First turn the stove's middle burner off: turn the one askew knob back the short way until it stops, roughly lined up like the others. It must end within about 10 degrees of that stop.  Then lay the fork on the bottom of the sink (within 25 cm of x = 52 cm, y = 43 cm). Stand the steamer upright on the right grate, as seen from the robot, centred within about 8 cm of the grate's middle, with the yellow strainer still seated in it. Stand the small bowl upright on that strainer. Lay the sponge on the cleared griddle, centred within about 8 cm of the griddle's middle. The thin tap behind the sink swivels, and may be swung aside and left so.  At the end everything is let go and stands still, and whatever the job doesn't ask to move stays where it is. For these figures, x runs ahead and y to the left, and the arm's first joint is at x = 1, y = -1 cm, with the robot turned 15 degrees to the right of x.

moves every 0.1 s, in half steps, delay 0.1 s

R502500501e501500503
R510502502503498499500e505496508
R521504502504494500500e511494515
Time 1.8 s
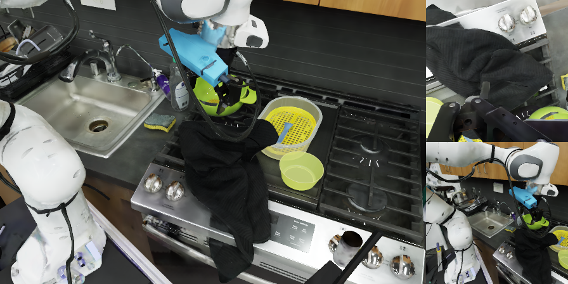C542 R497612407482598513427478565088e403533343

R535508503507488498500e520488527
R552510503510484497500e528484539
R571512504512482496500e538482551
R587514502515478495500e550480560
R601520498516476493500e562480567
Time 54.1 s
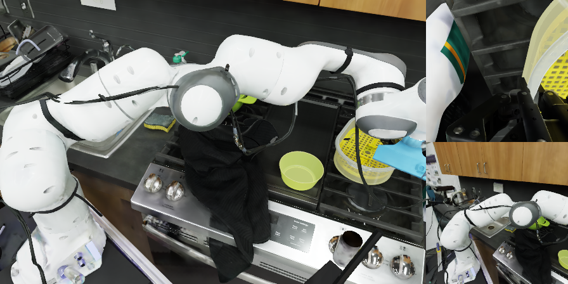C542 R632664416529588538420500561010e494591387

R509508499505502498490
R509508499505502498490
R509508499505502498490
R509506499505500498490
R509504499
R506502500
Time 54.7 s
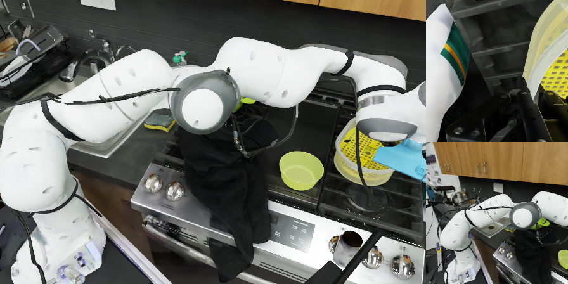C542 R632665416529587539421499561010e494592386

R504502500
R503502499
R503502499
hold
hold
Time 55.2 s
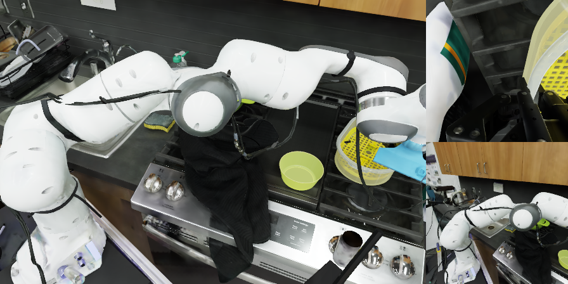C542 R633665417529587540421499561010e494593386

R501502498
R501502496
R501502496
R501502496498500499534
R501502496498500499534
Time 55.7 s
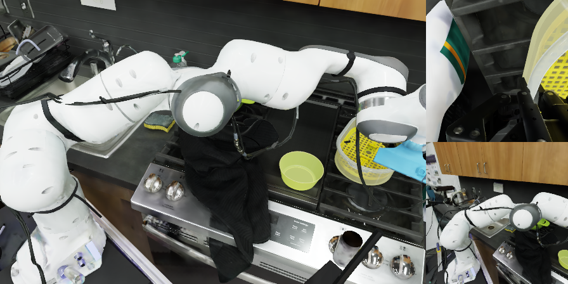C542 R633665417529587540420499561012e494593386

R501502496498500499532
R498498499500500500523
R497490503502500501514
R497488503502500501505
R495490502
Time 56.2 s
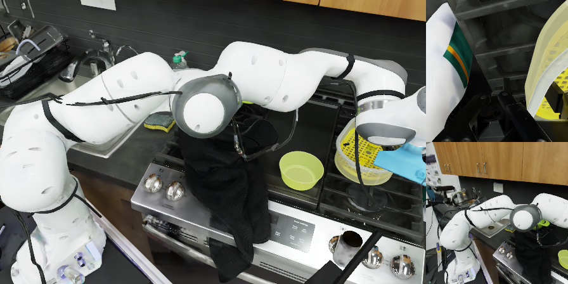C542 R633666416531587539421500561044e495593386

R495490502
R495492502
R493494502
R493498502
R491500501
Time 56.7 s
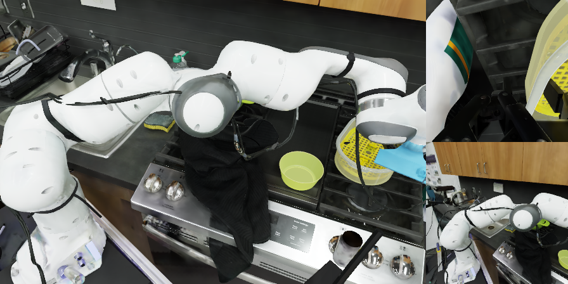C542 R634665416531586540421501561044e494592386

R492504499
R476462480500512504500
R459418461500524504500
R447402454502532507500
R437404457503536510500
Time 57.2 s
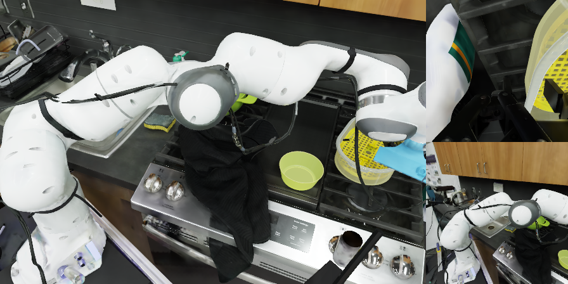C542 R632658413532587538425499566044e491585387

R422436463507540516500
R414466467507544520500
R409486469506546524500
R408492471504546523500
R408490471503544520500
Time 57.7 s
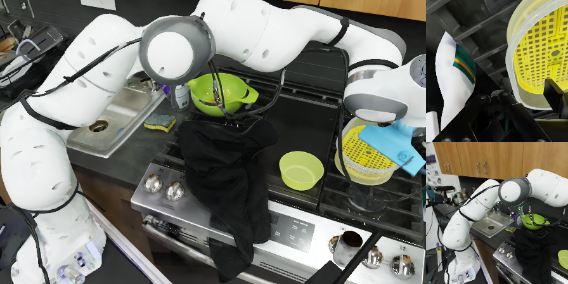C542 R618649408530588536443486581044e481566390

R409486469501542520500
R410486467499542519500
R410486467499540519500
R411488470499540519500
R412490472500540517500
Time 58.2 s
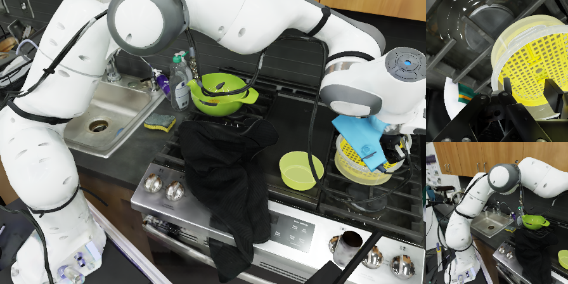C542 R603647404526591533465477591044e471555392

R414492473498540516500
R416494474498538516500
R417494476498538516500
R419494475498538516500
R419492475497538514500
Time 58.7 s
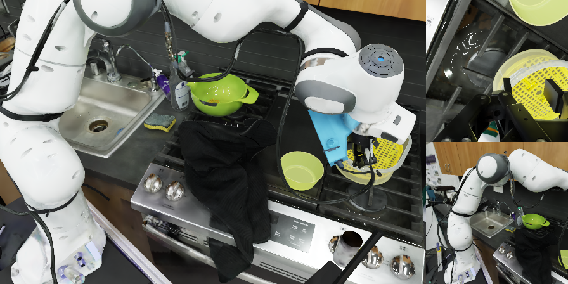C542 R585649401519594530491472595044e460545390

R421490476497538514500
R421488476498538512500
R423486477498538512500
R423486477498538512500
R428484476498538512500
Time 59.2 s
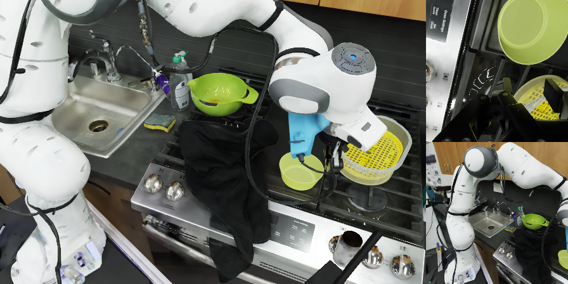C542 R569650398514596526515472595044e451539386

R451482481498528506500
R462482483499526504500
R468482483499524504500
R472482483497524503500
R482480485497522501500
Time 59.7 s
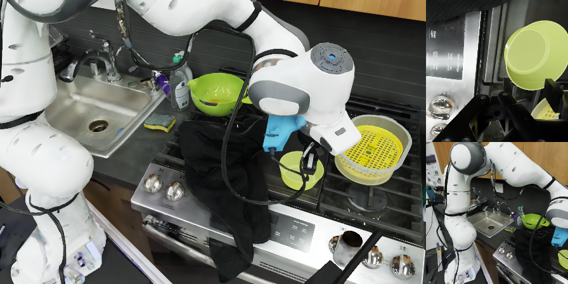C542 R559651397510596525528473592044e445535380

R489478485496520499500
R495478485497516497500
R497478486497516497500
R501480487497514497500
R501480485497514497500
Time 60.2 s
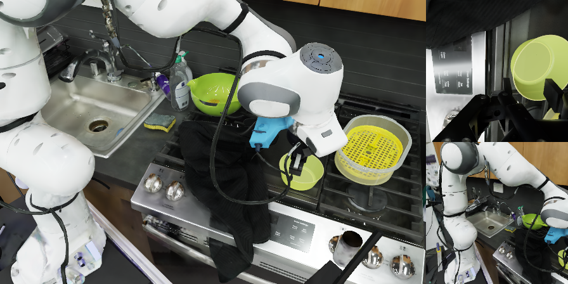C542 R553651396508597525537474589044e441533375

R503478486497514497500
R510478487497514497500
R516478487498510495500
R522478487496508494500
R525480486495506492500
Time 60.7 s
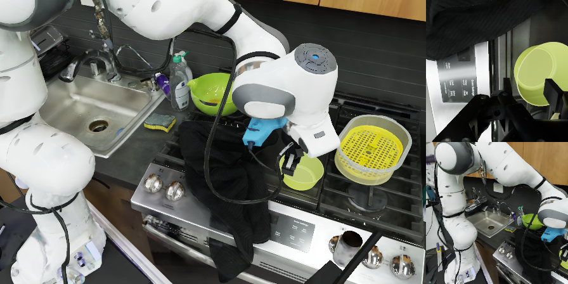C542 R550650396507596525540474588044e440532372

R525480486494506493500
R526480489494506493500
R521482491496506494500
R517486494498504495500
R512490496
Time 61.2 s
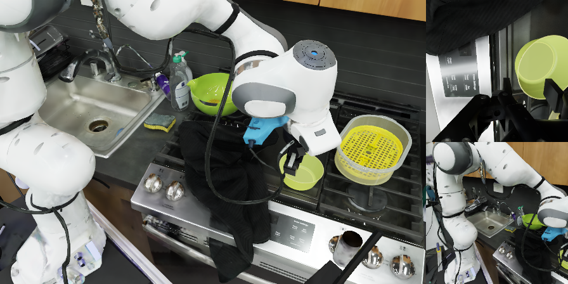C542 R552649395510597523542475587044e439532371

R507494498
R504498500
hold
hold
hold
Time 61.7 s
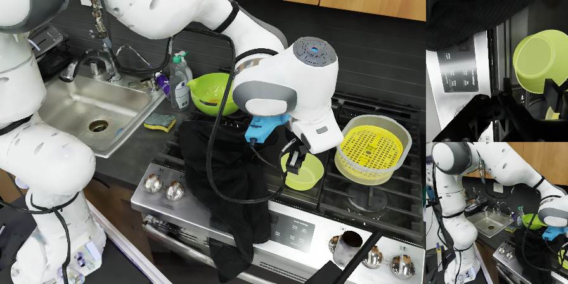C542 R553648395511597523542474587044e440532373

hold
R504532506
R508560512
R512584518
R515588517
R515586510
R517574506
R518562503
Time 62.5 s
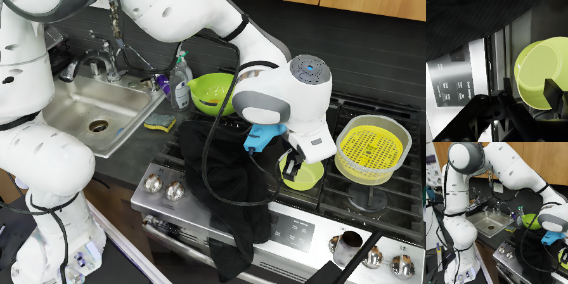C542 R553661399510597522543475587044e445535383

R518550503
R517536500
R515530499
R515526501
R513528501
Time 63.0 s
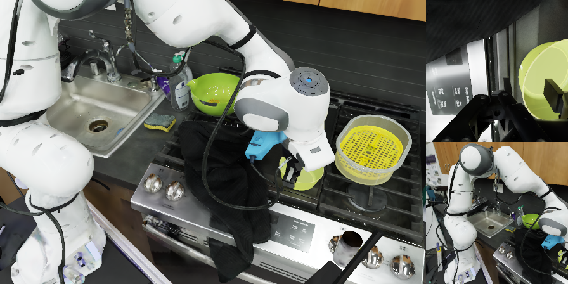C542 R555666400510597522543476587044e449538388

R513526501
R511528500
R511528500
R511526500
R511522500
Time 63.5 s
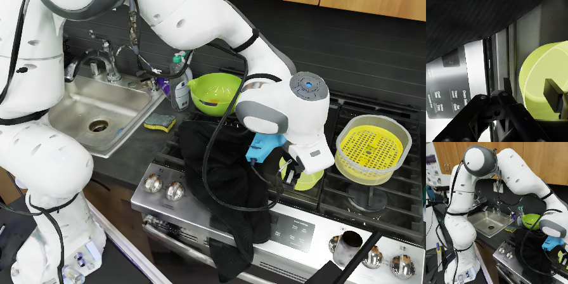C542 R555669400510597522543476587044e450539390

R510516497
R510512497
R508512497
R508510497
R506510496
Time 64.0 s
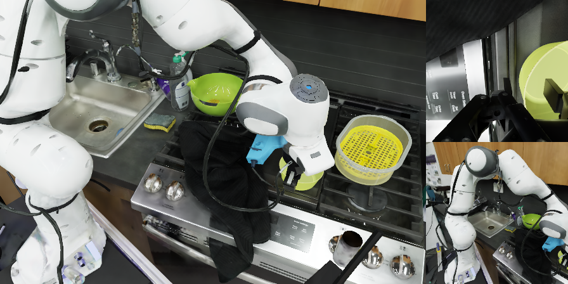C542 R556670400511597522542475587044e451540391

R505508498
R502504501
hold
hold
hold
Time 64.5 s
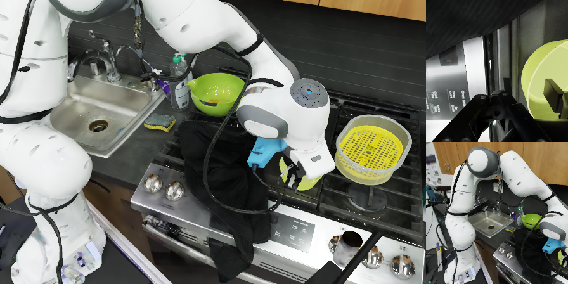C542 R556671400511597523542475587044e452541391

hold
hold
R500498500500500500460
R500498500500500500460
R500498500500500500460
R498498499500500500469
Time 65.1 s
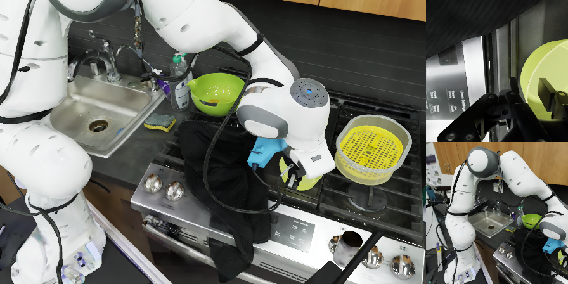C542 R556671400511597523542475587022e452541391

R498500499500500500479
R498500499500500500488
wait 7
R498476499
R498452499
R503402503
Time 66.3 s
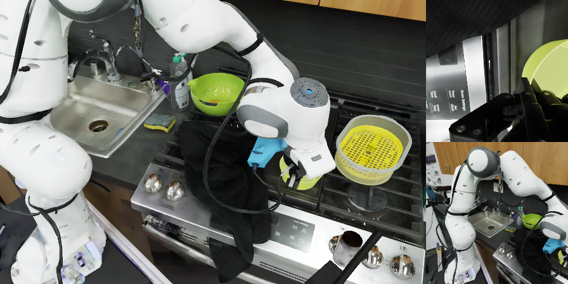C542 R557670399512597522541475588004e451540390

R503362508
R498382512505502504496
R491420512507502505496
R485462505504502506496
R484490502499502508496
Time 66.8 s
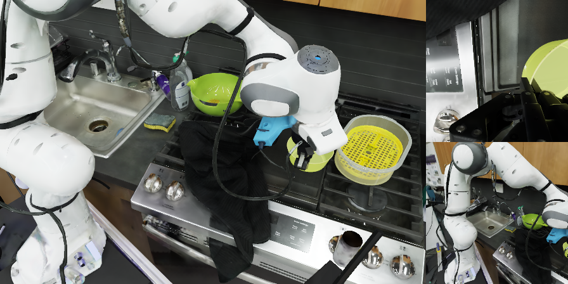C542 R560653400514596524540473587004e445535383

R484500502499502508496
R484502502497502507496
R489500500
R494498498
R498496499
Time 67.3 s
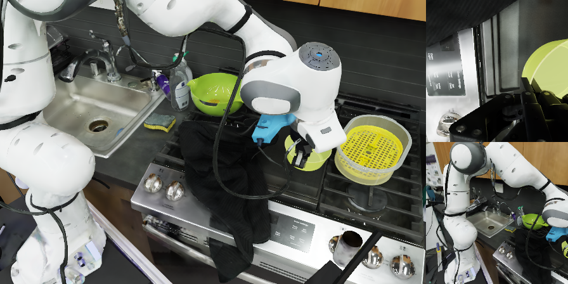C542 R557653401511597522542475587004e445535382

R500496500
R500494500
R501494503
R501496503
hold
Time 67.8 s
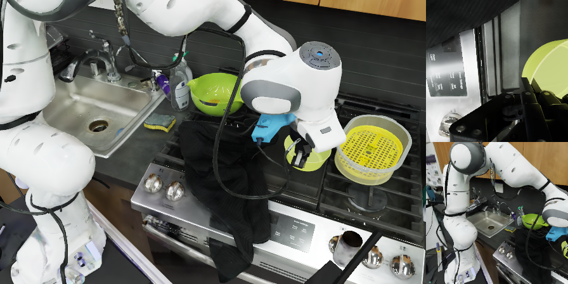C542 R557653400511597522542475587004e444535382

hold
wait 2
R527486508
R551472518
R574460524
R574470520
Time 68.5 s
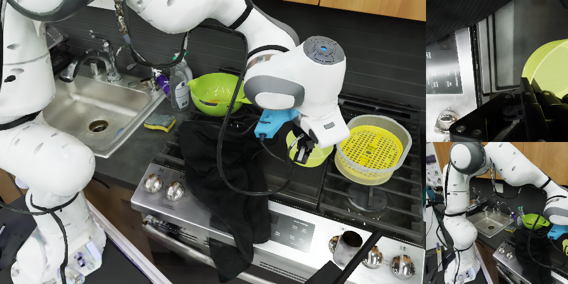C542 R561648402511597523541474587004e446535383

R586486522
R592502527
R604508531
R592514527
R596520529
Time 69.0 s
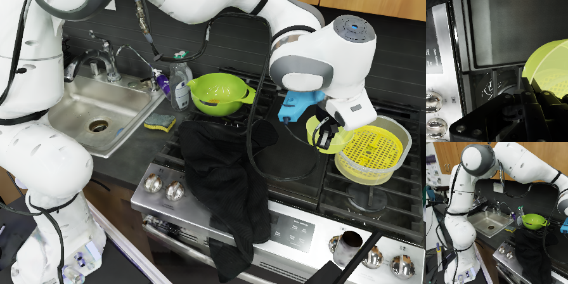C542 R574642407511597523542474587004e452540390

R602524531
R609524534
R596526529
R600528530
R603530533
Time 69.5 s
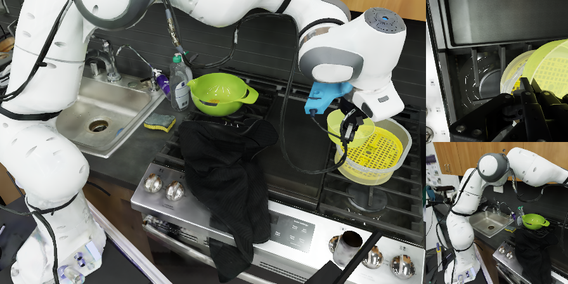C542 R589642412511597522542476588004e464551396

R612528539
R597530533
R589556530
R582578527
R575590527
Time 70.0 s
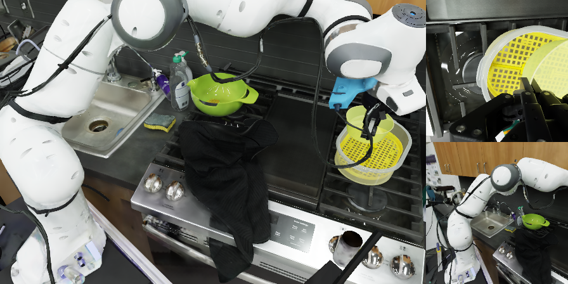C542 R601644416511597521542476588004e474561398

R562582522
R545580515
R532572512
R522566511506500500496
R518556509506500500496
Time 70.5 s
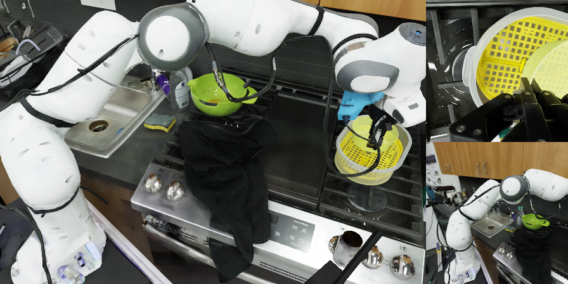C542 R607654418510597520542478588004e481570399

R519552507507500498496
R519548507507500498496
R519548505507500498496
R519546505508500497496
R519548505506500496496
